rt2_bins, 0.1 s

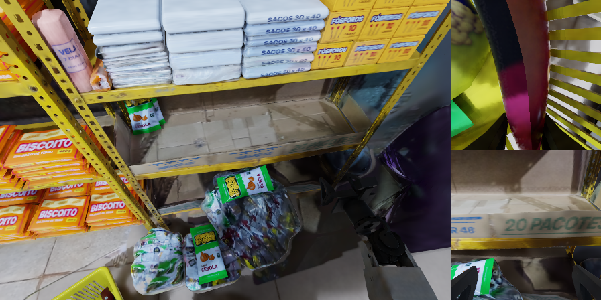R 496 -274 641, 97 17 -17, 17 -98 0, 84. L 85 439 92, 30 -33 -89, 44 -78 44, 29. Base. Camera 164 59 1228, 60 0 -80, 0 -100 0

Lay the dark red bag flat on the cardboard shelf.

0 128 128 128 128 128 128 17 125 129 137 128 128 128 180 128 128 128
